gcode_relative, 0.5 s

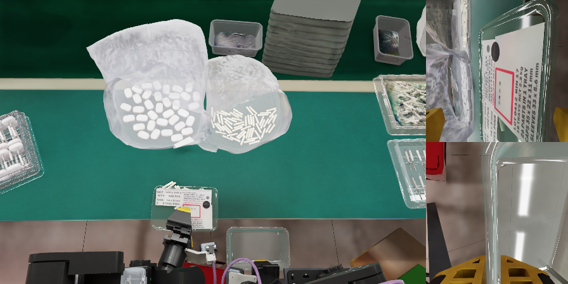R 43 -157 -71, 49 1 -87, 87 -1 49, 7. L 157 40 24, 89 -29 -36, -38 0 -92, 84. Camera 8 4 869, 40 -4 -91, -1 -100 3

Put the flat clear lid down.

T1 G91 G1 X0.0 Y0.0 Z0.0 A0.0 B0.0 C0.0 S0.0
T2 G91 G1 X2.1 Y0.3 Z8.0 A-0.1 B0.1 C0.1 S68.0
